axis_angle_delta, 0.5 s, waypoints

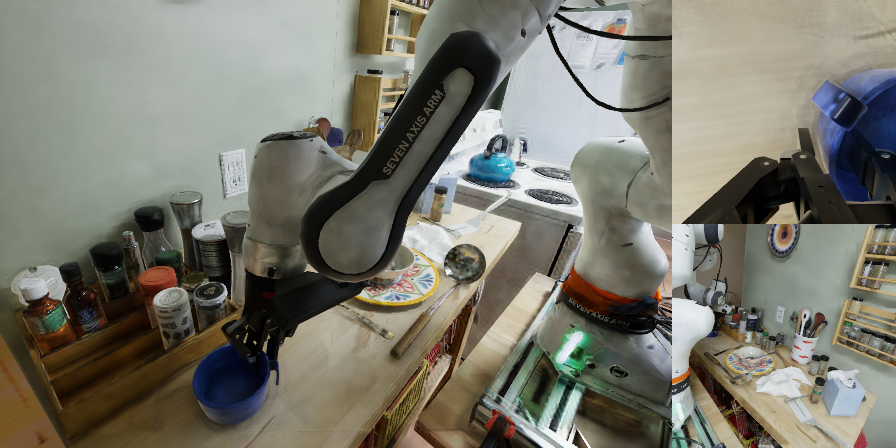R 335 477 38, 0 16 -99, -2 99 16, 29. Camera 19 661 460, 62 -64 -45, -70 -71 5

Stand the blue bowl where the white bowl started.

position: 0.1 -0.7 7.7; rotation: -0.97 0.18 0.17 0.2; gripper: 8.0
